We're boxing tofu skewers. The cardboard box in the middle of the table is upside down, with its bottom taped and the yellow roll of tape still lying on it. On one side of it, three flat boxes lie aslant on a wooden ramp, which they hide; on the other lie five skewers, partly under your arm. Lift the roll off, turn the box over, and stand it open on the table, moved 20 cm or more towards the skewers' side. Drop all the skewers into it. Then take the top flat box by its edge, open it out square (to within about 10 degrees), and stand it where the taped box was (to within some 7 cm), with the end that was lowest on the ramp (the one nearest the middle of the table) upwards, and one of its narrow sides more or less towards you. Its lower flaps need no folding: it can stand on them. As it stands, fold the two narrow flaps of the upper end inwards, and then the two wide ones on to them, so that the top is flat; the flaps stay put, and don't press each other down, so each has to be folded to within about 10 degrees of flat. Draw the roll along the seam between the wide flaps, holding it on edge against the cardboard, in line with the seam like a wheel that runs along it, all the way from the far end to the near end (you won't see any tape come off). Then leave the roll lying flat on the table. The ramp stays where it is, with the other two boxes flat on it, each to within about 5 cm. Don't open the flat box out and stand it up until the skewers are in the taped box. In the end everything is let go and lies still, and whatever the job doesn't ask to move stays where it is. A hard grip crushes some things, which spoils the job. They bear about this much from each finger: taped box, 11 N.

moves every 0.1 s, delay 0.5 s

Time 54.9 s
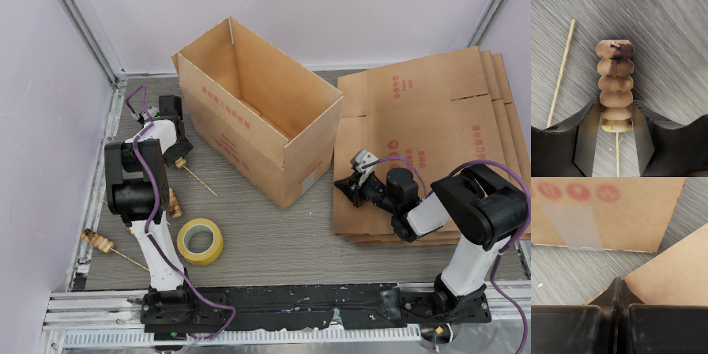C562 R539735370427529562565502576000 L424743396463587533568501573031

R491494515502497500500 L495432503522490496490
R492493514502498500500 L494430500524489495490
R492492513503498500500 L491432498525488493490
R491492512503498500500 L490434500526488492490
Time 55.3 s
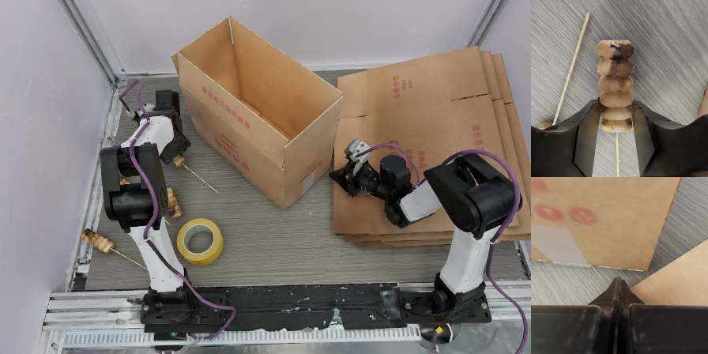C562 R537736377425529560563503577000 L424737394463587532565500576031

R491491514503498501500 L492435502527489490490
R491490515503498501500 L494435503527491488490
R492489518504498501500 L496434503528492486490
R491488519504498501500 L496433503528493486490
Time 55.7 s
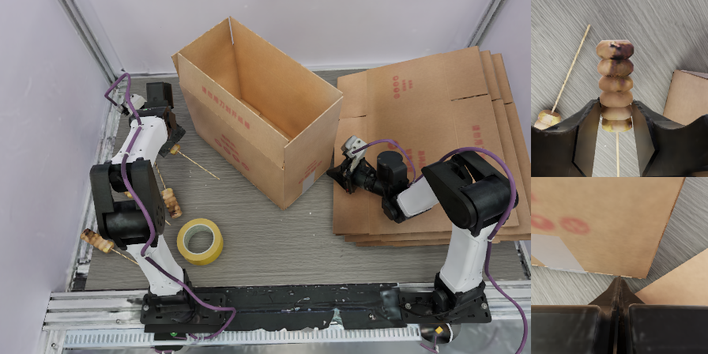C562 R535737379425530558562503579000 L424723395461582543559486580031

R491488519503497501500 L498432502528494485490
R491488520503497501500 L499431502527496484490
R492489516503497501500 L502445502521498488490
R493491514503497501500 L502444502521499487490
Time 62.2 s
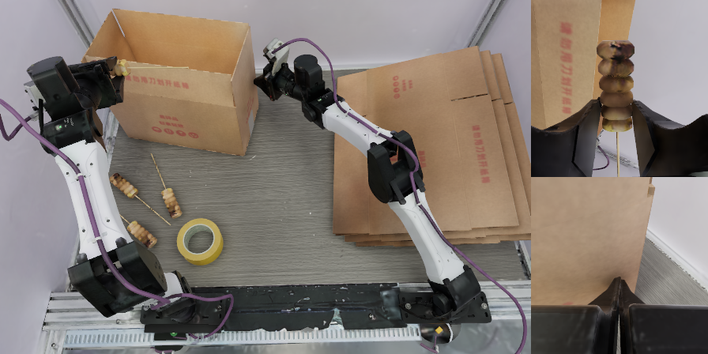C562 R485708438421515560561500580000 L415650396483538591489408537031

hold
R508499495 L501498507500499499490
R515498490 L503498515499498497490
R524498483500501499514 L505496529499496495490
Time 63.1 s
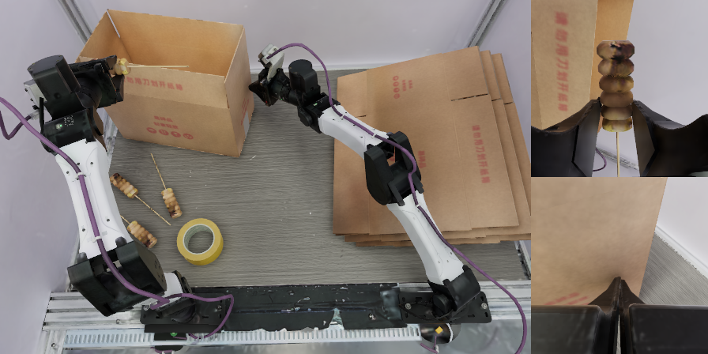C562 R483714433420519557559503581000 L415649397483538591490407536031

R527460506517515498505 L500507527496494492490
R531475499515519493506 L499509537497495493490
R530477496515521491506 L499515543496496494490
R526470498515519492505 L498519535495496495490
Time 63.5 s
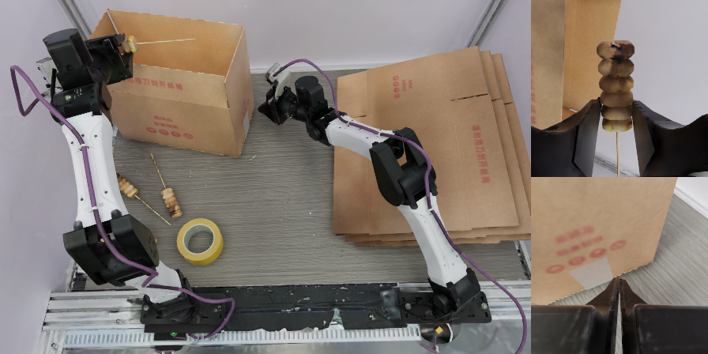C562 R489719424421527556559505581002 L418647410483538591484408535031

R528465499517521491506 L498520535495497496490
R533465499517524490505 L498518536496497496490
R540471497516527487509 L497513532497498497490
R541474494515528486506 L498514528497498497490
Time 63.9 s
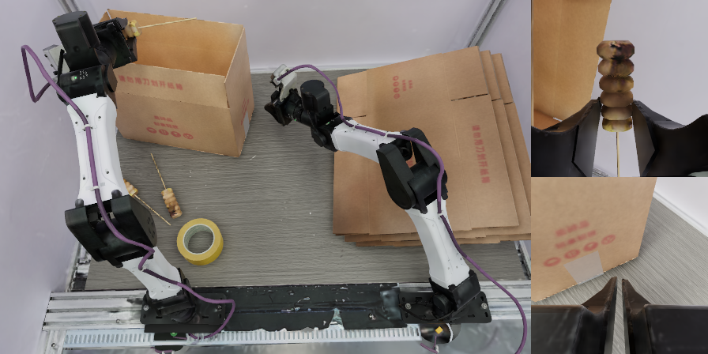C562 R494718422428526565566497575009 L419646420481538591479408534031

R542475494514529485510 L499516514495499497530
R544477493512530484506 L500512506496498497529
R546477493511530484509 L501509501497499497526
R548479491509530484505 L501508501497499497500
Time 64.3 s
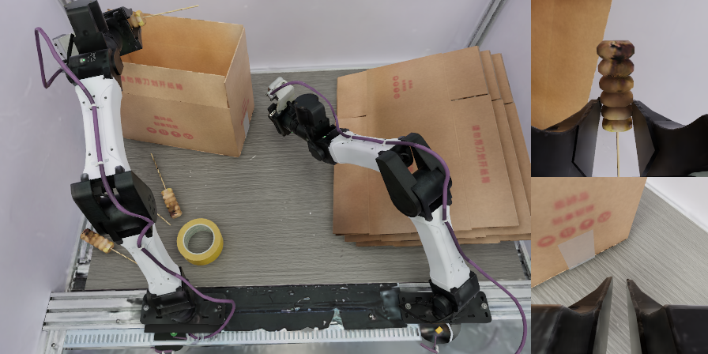C562 R497720418439530574573486566016 L418649430481540590477409535031

R550483488506530483509 L501509501497499497500
R551487486504530482506 L501508501497499498500
R551489484501530481510 L501508501497499498500
R551490482500529481506 L501507501
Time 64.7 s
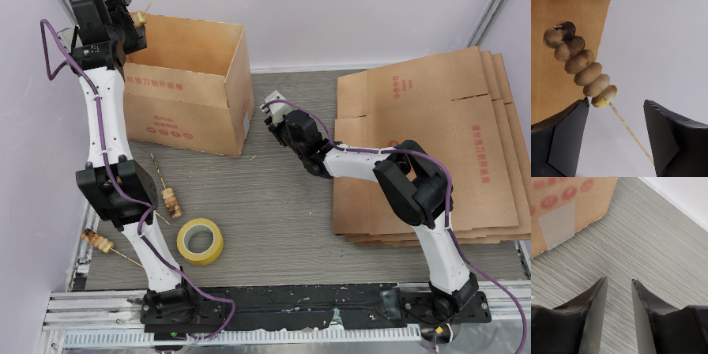C562 R503722412462533587581467548028 L418650437480540590477409535058

R550490482499529482509 L500506501
R547488483499529484506 L499505501
R545487484498529485509 L499502501
R544492482497529485506
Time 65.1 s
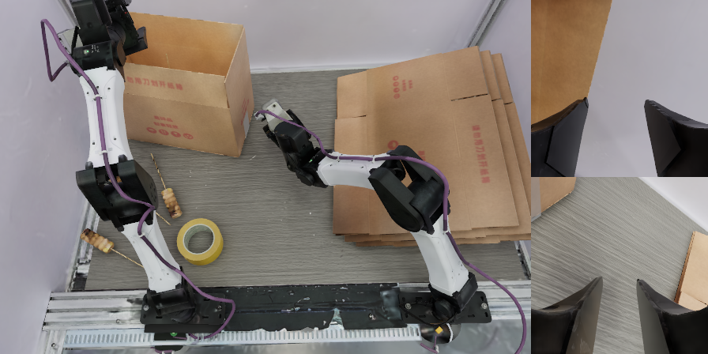C562 R509723409483533593584455531037 L418651437480540589476410535059

R545500479494528483509
R545508477493526483506 L499498499
R543509479493522483500 L500499499
R540504480495519485505 L500499499
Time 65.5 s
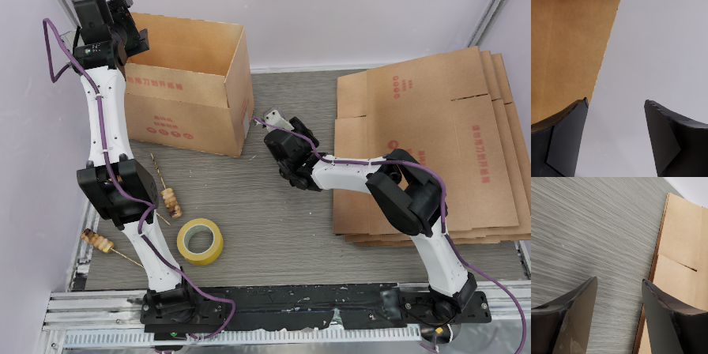C562 R518725402511538592579441516048 L418653437480543588474411537059

R536498484497516486505 L500499500
R532494487498514488500
R529492489499513488500
R527491491500512489500
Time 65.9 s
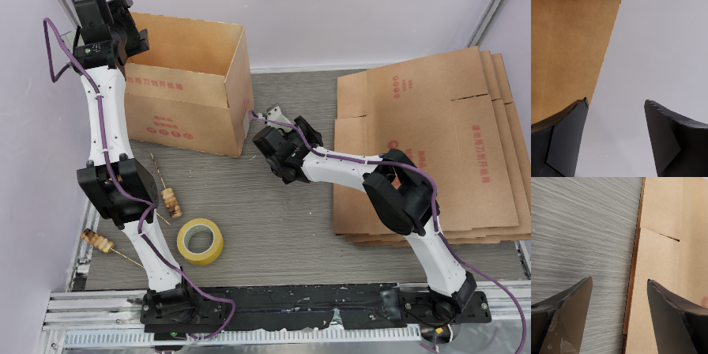C562 R524726398532543585576435504058 L418653437480543588474411538059

R527491492500511489500
R527491492500510488500
R525489494501508489500
R522488497502506490500
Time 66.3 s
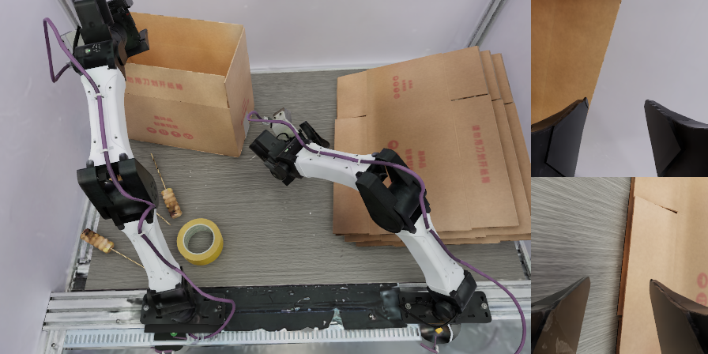C562 R528730394544547577572431501063 L418653437480543588474411538059

R521486499503505490500
R518485502504504491500
R516485503504503492500
R516486504505503492500
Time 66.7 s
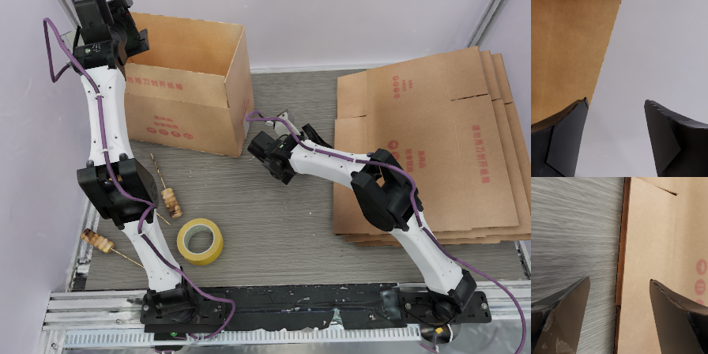C562 R531731391551549571570429499063 L418653437480543588474411538059

R515486504505502492500
R512488504504502494500
R509491503503501496500
R505494502502501497500
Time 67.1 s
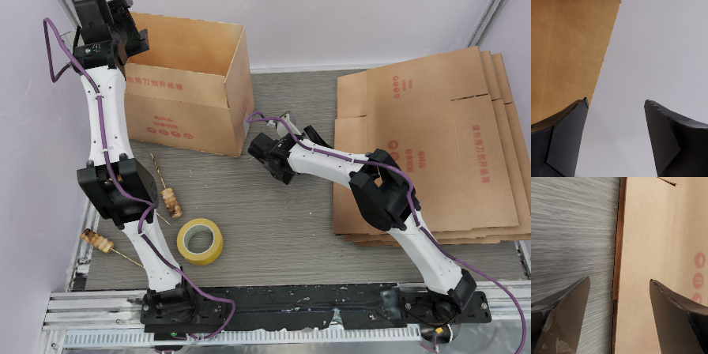C562 R532731390553549569569427498063 L418653437480543588474411538059

R504496502
R503498501
hold
hold
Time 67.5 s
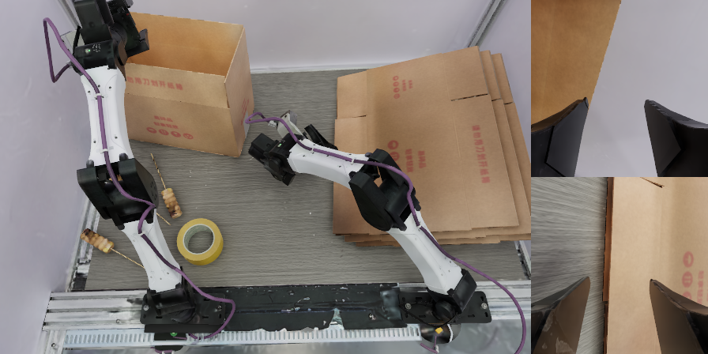C562 R534729390556544570565424496063 L418653437480543588474411538059

hold
hold
hold
L500499491498501502500
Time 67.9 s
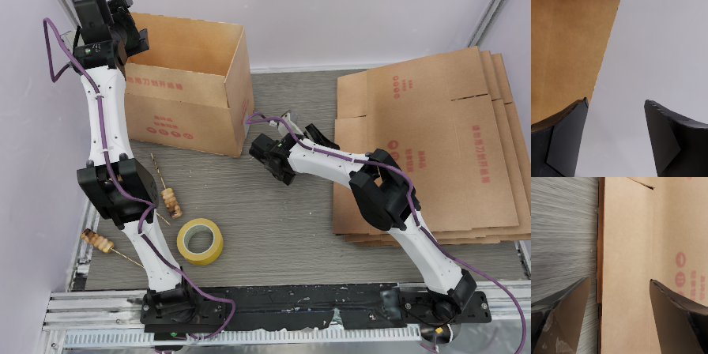C562 R535728390558541570563422494063 L418653437480543588474411537059

L501498483497501503500
L501495468494503507500
L503488455493504510500
L504481449493505512500
L502481445491505512500
L499488444489505512500
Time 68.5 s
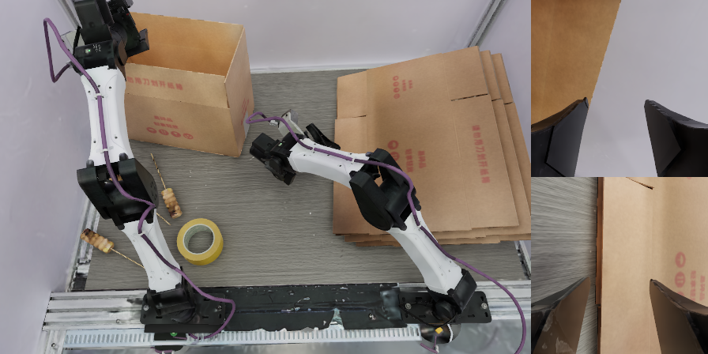C562 R536728391558541570563422494063 L418653437480543588474411537059

L497499444486505512500
L496507457487504510500
L498512456485505511500
L499515454484507512500
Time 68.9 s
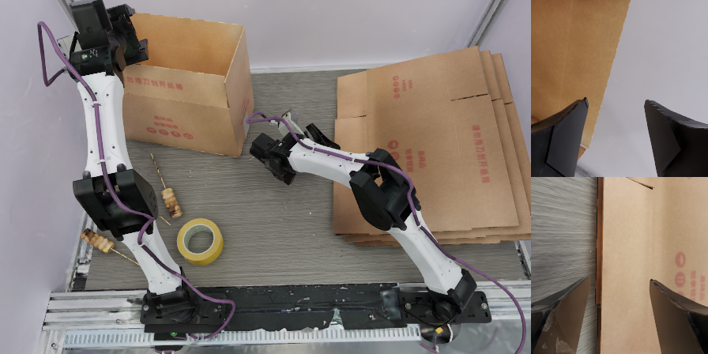C562 R536728391558541570563422494063 L420651427481546587481412543059

L499517456484506511500
L498524456483508513500
L499532459482510514500
L499532469484508512500
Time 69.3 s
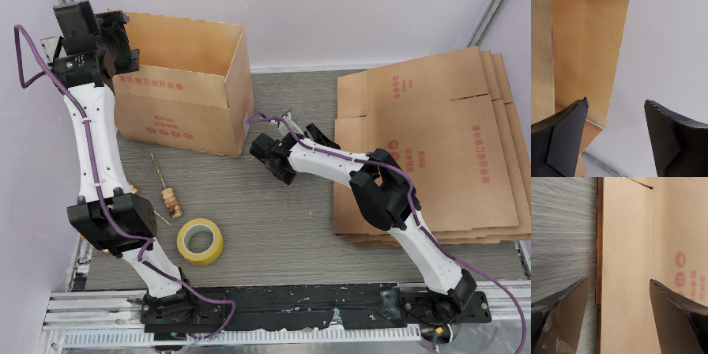C562 R536728391558541570563422494063 L420646414479549584492413549059

L498537472483509512500
L497539474483510513500
L498534476485509512500
L498535474484510512500
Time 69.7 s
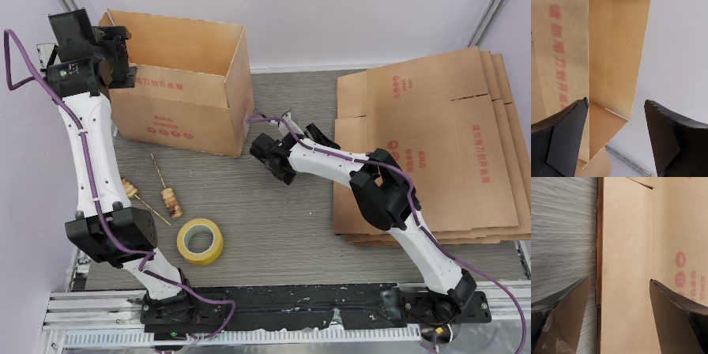C562 R536728391558541570563422494063 L421650404479556580504419558059

L499535474484512513500
L499530476486511511500
L500534474485512511500
L501535474485513512500
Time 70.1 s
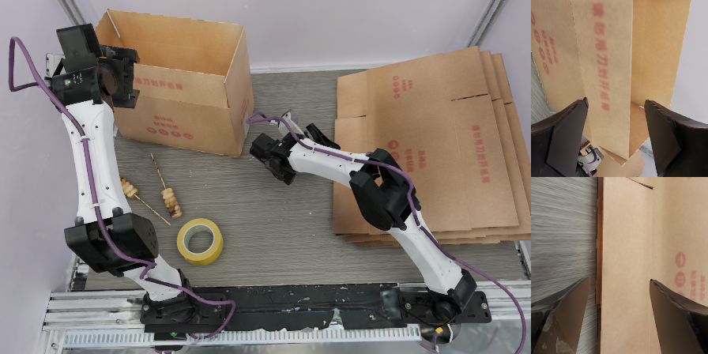C562 R536728391558541570563422494063 L421660398479565573517429568059

L501530476487512510500
L501531477486513510500
L500532477486515510500
L500528479488513509500
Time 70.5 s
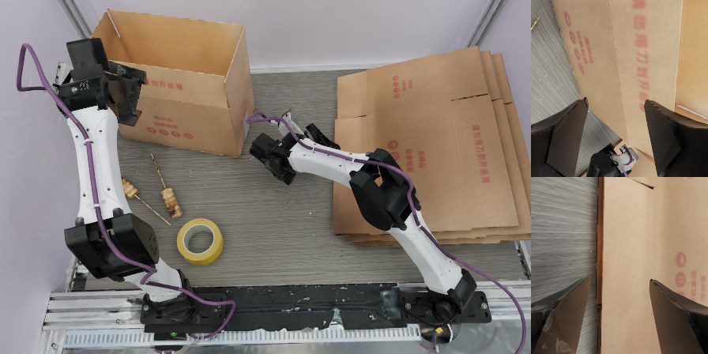C562 R535728391558542570563422494063 L421670393479572567529439574059

L501531478487514509496
L501531478487515509500
L501525481489514508500
L501529480488515508500
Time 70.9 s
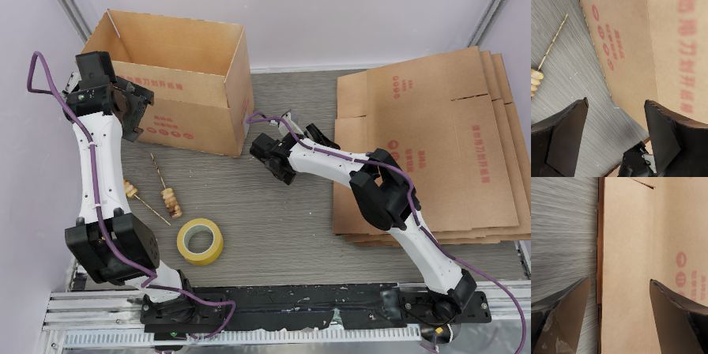C562 R535728391558542570563422494063 L421681387480579558542453578059

L501531480487517508500
L501527482489515506500
L502530480488516506500
L501532480487517506500
